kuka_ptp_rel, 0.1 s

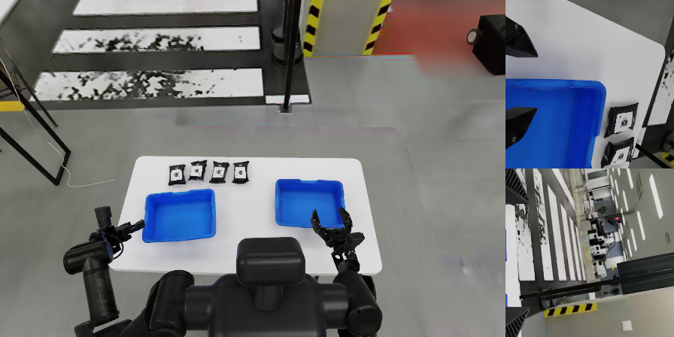R joints 37 -3 -13 -132 -22 3 18, 403 -261 257, 99 17 0, 17 -97 -18, 104. L joints 15 39 41 -109 43 72 -22, 393 519 127, 66 -14 -74, 8 -97 25, 57. Camera -121 27 1334, 55 0 -84, -1 -100 0

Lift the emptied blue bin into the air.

L: PTP_REL {A1 -0.41, A2 -0.06, A3 -0.72, A4 0.55, A5 -0.14, A6 -0.56, A7 0.27}
L: GRIP(50.5)
